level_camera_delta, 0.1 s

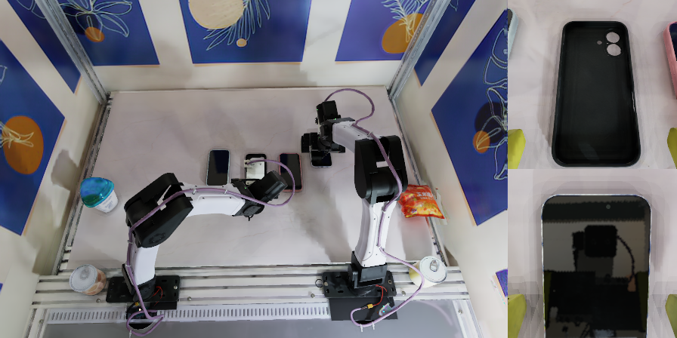R 228 934 641, 1 93 38, 100 -1 -1, 92. L -4 906 487, 2 68 73, 100 -4 1, 92. Camera 952, -1 86 51, 100 1 0

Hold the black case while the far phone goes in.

R501455497505500502501 L500500500500500500501
